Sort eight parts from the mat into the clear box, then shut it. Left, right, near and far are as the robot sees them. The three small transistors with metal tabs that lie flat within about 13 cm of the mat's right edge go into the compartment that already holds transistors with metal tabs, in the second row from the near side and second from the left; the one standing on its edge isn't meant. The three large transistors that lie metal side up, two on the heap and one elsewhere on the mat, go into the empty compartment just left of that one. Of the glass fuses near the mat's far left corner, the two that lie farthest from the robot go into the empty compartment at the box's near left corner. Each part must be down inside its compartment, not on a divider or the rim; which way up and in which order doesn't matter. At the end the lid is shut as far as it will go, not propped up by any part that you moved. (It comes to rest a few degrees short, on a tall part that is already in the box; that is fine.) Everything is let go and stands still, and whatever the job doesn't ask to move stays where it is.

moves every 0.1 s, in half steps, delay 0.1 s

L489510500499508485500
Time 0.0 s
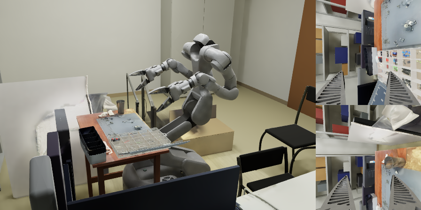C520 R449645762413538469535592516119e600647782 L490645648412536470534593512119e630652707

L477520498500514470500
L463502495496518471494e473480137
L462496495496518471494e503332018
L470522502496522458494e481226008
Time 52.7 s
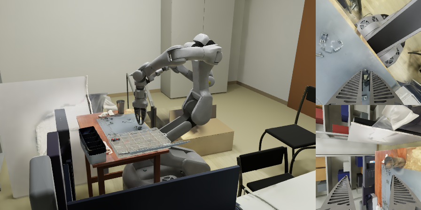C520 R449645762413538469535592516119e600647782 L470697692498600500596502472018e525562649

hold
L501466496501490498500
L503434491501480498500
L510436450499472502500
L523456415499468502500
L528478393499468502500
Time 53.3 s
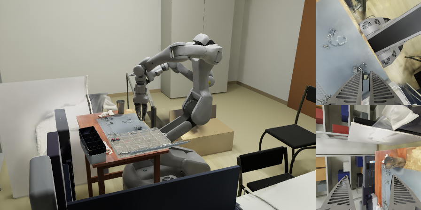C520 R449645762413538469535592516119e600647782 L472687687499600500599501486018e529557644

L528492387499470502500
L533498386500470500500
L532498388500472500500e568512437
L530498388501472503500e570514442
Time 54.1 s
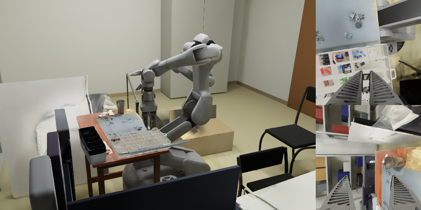C520 R449645762413538469535592516119e600647782 L486686643500600499596500527018e554557623

L531498390500472500500
L528500400500484500500
L525502409e545514480
L517516440
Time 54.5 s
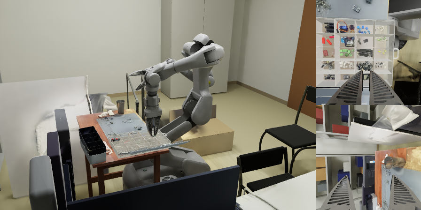C520 R449645762413538469535592516119e600647782 L492686622500600499591500541018e564559618

L513534464
L508546484
L505546493
L504544499
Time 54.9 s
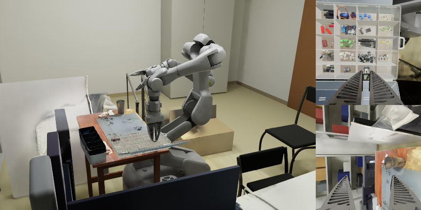C520 R449645762413538469535592516119e600647782 L493691615499600499591501541018e566562617

L504540501
L504526501500500500514
L501512503502500501508
L501504503e494494504
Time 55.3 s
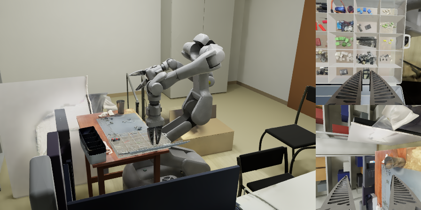C520 R449645762413538469535592516119e600647782 L494697615499600499591501541023e564565617

Le492492504
L492496497
L494498498
hold
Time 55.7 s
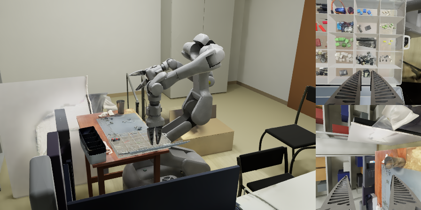C520 R449645762413538469535592516119e600647782 L493697615499600500591501542026e564564617

hold
hold
hold
hold
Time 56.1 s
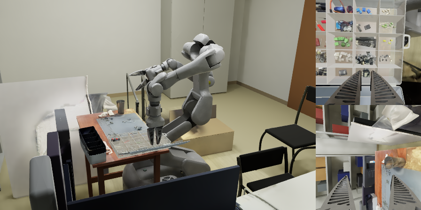C520 R449645762413538469535592516119e600647782 L494697615499600500591501541026e564564617

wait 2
L500468500
L499438502
L463436519501490503500
L433452537502482505500
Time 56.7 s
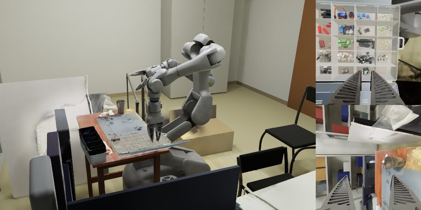C520 R449645762413538469535592516119e600647782 L492690617499600501591500542026e564561618

L418480551504478506500
L418504555505476504500
L420512556505476504500
L419514558505476504500
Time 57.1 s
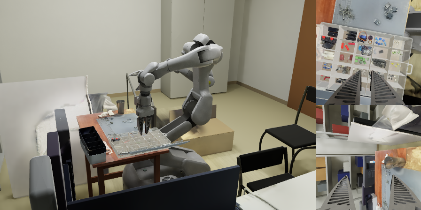C520 R449645762413538469535592516119e600647782 L475684627493600504582503557026e554560622

L419514558505476504500
L419514560505476504500
L419514560505476504500e438542535
L421516560508476503500e439546539
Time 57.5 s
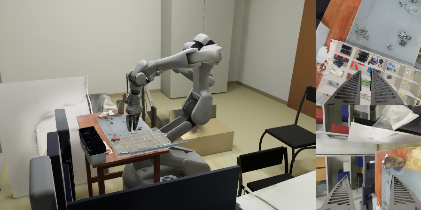C520 R449645762413538469535592516119e600647782 L455684639486599507571505570026e541563630

L427526561508476501500
L422520563508476503500
L419516564505476504500
L419520564505476504500
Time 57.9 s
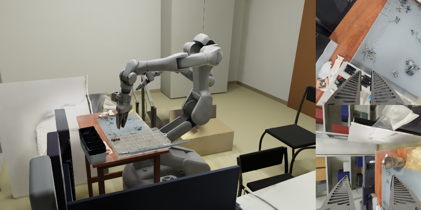C520 R449645762413538469535592516119e600647782 L437685650481598509557503582026e529571640

L437544556507476505500
L454564545507476505500
L481566523506484500500
L496554516503492499500
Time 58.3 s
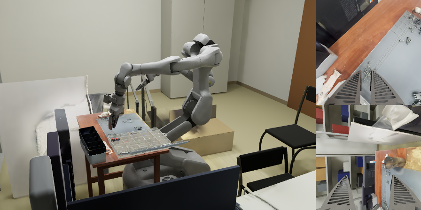C520 R449645762413538469535592516119e600647782 L423692659475596510543502590026e520578651

L499528508
L504512508
L503504503
L503504503
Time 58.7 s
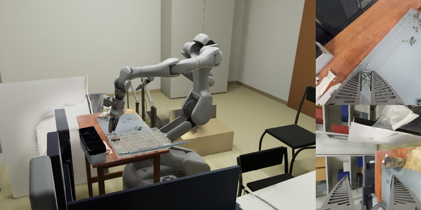C520 R449645762413538469535592516119e600647782 L423697660474596509541502591026e519581654

L504504501
L504504501
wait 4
L494508500503502499500
L487516502503504499500
L484516503
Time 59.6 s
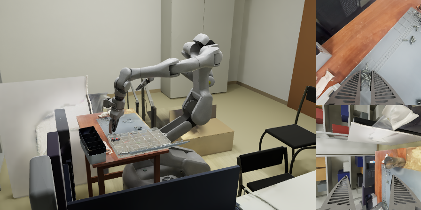C520 R449645762413538469535592516119e600647782 L423699660476596511541500591026e518582656

L489516507
L495516502
L497512503
L497510501
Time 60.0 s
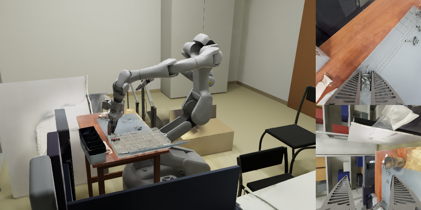C520 R449645762413538469535592516119e600647782 L421701661475596511542500591026e516584663

L497512501
L497508501
hold
Le503500492
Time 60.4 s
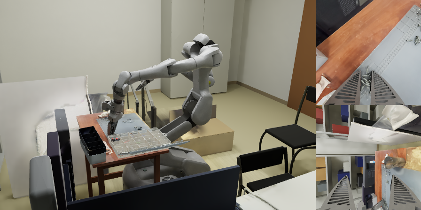C520 R449645762413538469535592516119e600647782 L421703661475596511542500591026e515585666

Le503500491
L506506502
hold
hold
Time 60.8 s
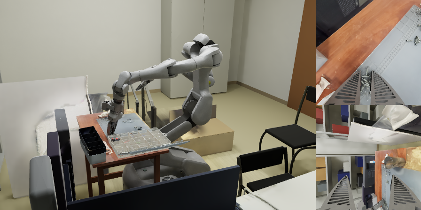C520 R449645762413538469535592516119e600647782 L420703661475596511542500591026e515585665

hold
L501500496500500500483e504502489
L501500496500500500483e504502489
L501500498500500500493
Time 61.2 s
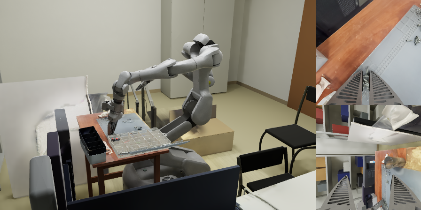C520 R449645762413538469535592516119e600647782 L420703661475596511542500591017e515586665

L501500498500500500493
L501500498500500500493
L503480497
L506460496
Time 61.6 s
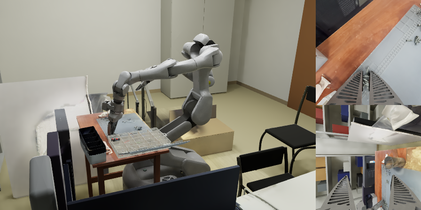C520 R449645762413538469535592516119e600647782 L421703661476596512542500591017e516586663

L500466494
L494482494
L494492498
L494492500
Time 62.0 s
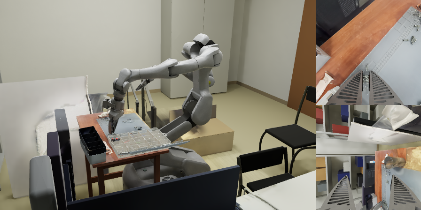C520 R449645762413538469535592516119e600647782 L422699660476596511542500591017e517584658

L494492500
L494492500
L496494501
L498496499
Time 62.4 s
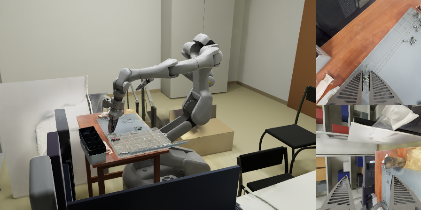C520 R449645762413538469535592516119e600647782 L422699661476596511542500591017e517584658

hold
hold
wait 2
L502468501496508499490
L504434499495516496490
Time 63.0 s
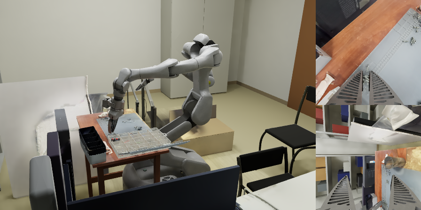C520 R449645762413538469535592516119e600647782 L422697661476596511543500590017e518582657

L533428480493522495490
L560438464491526495490
L592468446492526493490
L598486442491524495490
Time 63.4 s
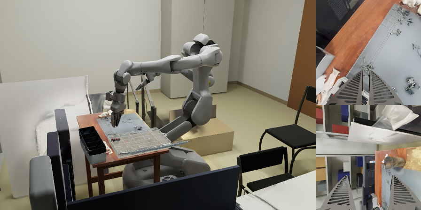C520 R449645762413538469535592516119e600647782 L431686658482598511558502582017e523575648

L602496441491522495490
L603496444494522494490
L601496445494522494490
L598494446493522495490
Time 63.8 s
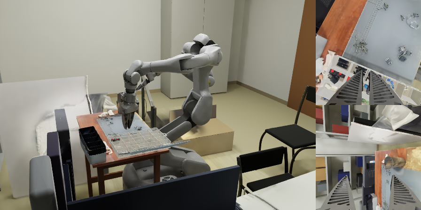C520 R449645762413538469535592516119e600647782 L452686647488599508571503571017e537570632

L599494451493522495490e579488446
L599494451493524495490e582490451
L604500453494524494490
L600496453496522494490
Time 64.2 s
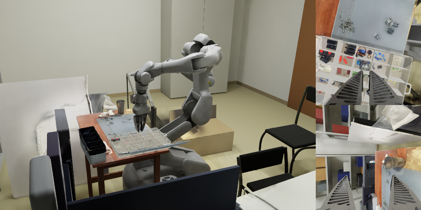C520 R449645762413538469535592516119e600647782 L473686637494600504582503558017e552567621

L598494453495522496490
L598494453493522495490
L592494457497518497490
L585494461499512497490
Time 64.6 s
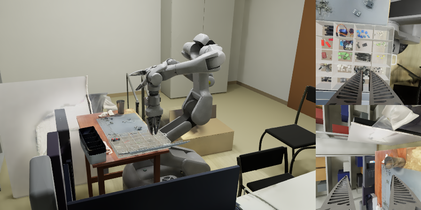C520 R449645762413538469535592516119e600647782 L494686628498600500590502544017e569566616

L571504468
L558514474
L535530485e530502498
L517540495e500496500
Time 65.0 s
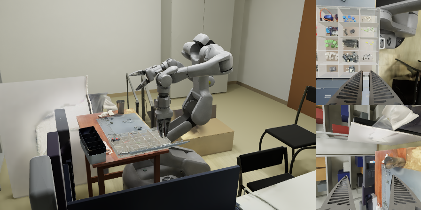C520 R449645762413538469535592516119e600647782 L508689622500600499591500541017e582568613

L491526495
L494530498
L504536501
L508538503
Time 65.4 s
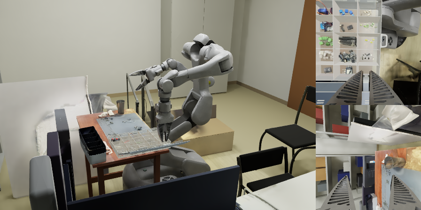C520 R449645762413538469535592516119e600647782 L507695620498600499591502541017e581568613

L508524503501502498514e487494502
L508512503501502498508e491492501
L490494498499502504506
hold
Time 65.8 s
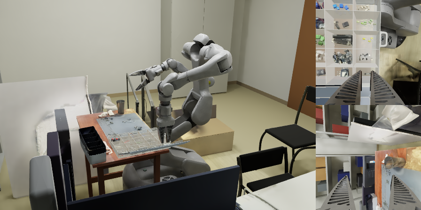C520 R449645762413538469535592516119e600647782 L508699621499600499591501541024e579568614

hold
hold
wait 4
L500466500
L500432500
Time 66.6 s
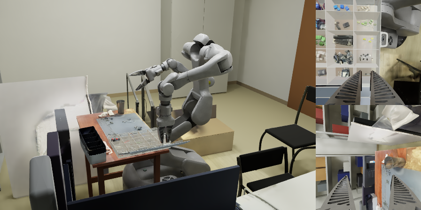C520 R449645762413538469535592516119e600647782 L509698621499600499592501540024e579567614

L462430516496510501500
L429442532493520502500
L411470546491530501500
L404494552489532500500e384460537
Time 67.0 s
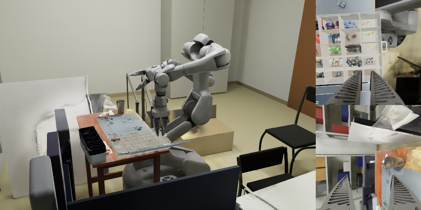C520 R449645762413538469535592516119e600647782 L499686625497600496595504531024e574562616

L404508559488534498500e379470547
L399504555487536500500
L402508560489536500500
L404510559489534500500
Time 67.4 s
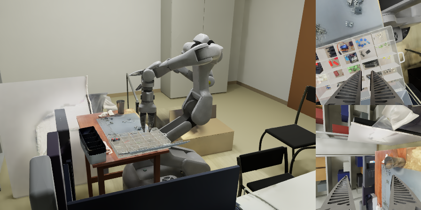C520 R449645762413538469535592516119e600647782 L479685635495599489599506508024e552557624

L402508558489534500500
L402510558487536500500
L402510560488536498500
L403508563490534498500
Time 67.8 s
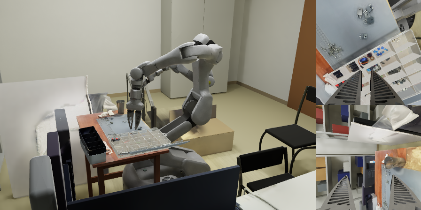C520 R449645762413538469535592516119e600647782 L459686645490598482598507484024e535558637

L403508563489534500500
L403510563489534500500
L403510563490534498500e439532603
L403512563490534498500e444542612
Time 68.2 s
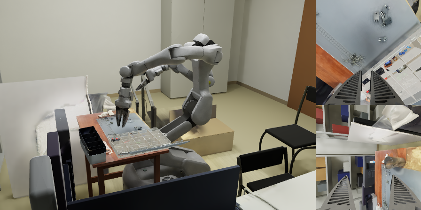C520 R449645762413538469535592516119e600647782 L438686656485596477592505460024e522563653

L415532552489536500500
L433558539489538500500
L467562522492526499500
L490554511496512499500
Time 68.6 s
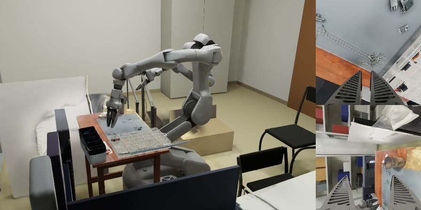C520 R449645762413538469535592516119e600647782 L422692663478594474580502439024e514573671

L499530502
L503514503
L503506503
L503506503
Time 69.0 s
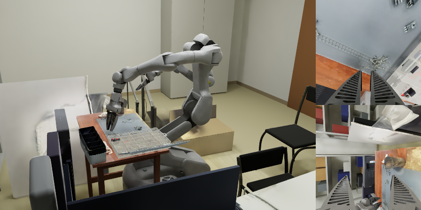C520 R449645762413538469535592516119e600647782 L421697663477594474577501437024e513577675

L501504503
hold
hold
hold
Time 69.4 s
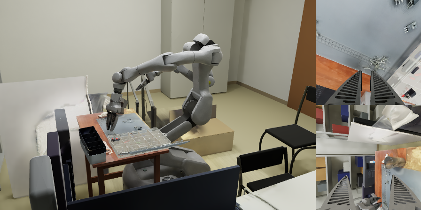C520 R449645762413538469535592516119e600647782 L421697663477594474577501437024e513578675

hold
L501512498503504499500
L500522494503508499500
L499522491
L499518491
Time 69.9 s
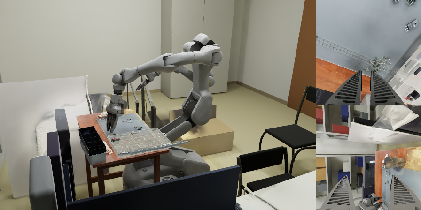C520 R449645762413538469535592516119e600647782 L421700663477594476575502434024e513579675

L497516497
L499514497
L499512497
L497510497
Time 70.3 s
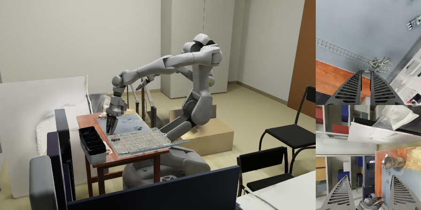C520 R449645762413538469535592516119e600647782 L420703662477594476575502434024e513583677

L498506499
hold
hold
hold
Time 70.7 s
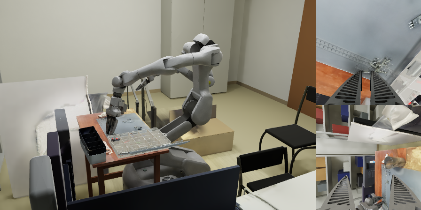C520 R449645762413538469535592516119e600647782 L420704661477594476575501434024e513584678

L500500500499500502485
L500500500500500500485
L500500500500500500493
L500500500500500500493
L500498500500500500493
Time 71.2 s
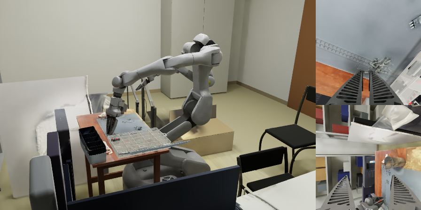C520 R449645762413538469535592516119e600647782 L420704662477594475575501434017e513584678

hold
L502462501504488499490
L502426501507478498490
L517404483511466500490
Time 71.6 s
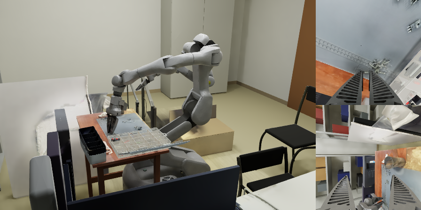C520 R449645762413538469535592516119e600647782 L421700663479595476578502437017e513581675

L538404471513456500490
L571436451511456500490
L593468444511460500490
L605488438511462500490
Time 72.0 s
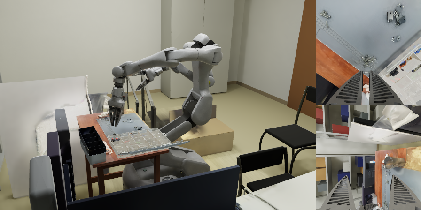C520 R449645762413538469535592516119e600647782 L432687658486597480592505461017e518567661

L604490438511460500490
L607490441511460500490
L604490442513462500490
L606492443513462500490
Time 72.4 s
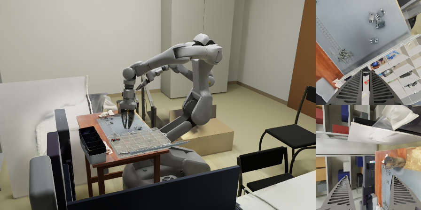C520 R449645762413538469535592516119e600647782 L454687648492598484599506487017e530560642

L605492445511462500490e582476432
L605492447511462500490e586480438
L601488445513462500490
L603490446513462500490
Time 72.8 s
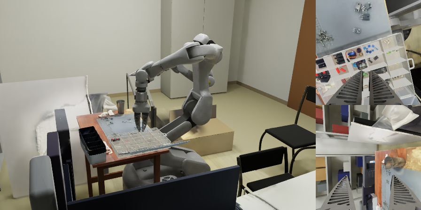C520 R449645762413538469535592516119e600647782 L475687637497600491599504513017e547556628

L604492448511462500490
L598492453511466500490
L593492455511470500490
L579498458506482502490
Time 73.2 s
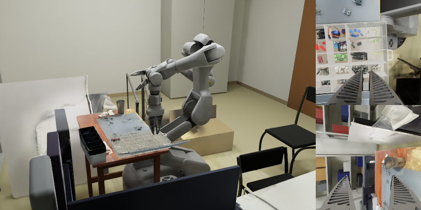C520 R449645762413538469535592516119e600647782 L497686627500600498593501536017e567558618

L566504464501492503490
L538518482
L512532496
L504538499e484492503
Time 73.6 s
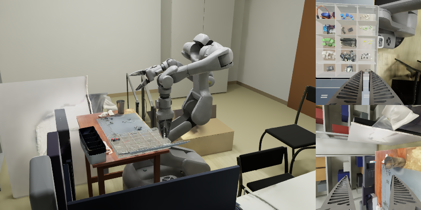C520 R449645762413538469535592516119e600647782 L508689621499600499591501541017e580561615

L508540501e477490504
L489522496
L494528500
L501522503502500501514
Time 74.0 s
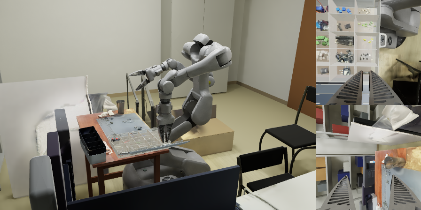C520 R449645762413538469535592516119e600647782 L508697621499600499591501541017e577561615

L501508503502500501508
L500500500500500500506e495494502
Le493494502
L496496499
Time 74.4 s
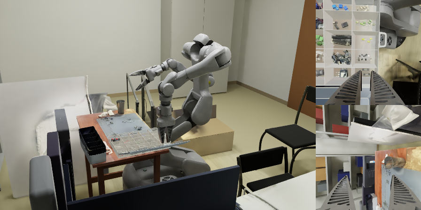C520 R449645762413538469535592516119e600647782 L509699621499600499591501541024e576562615

L497496501
L498498499
hold
hold
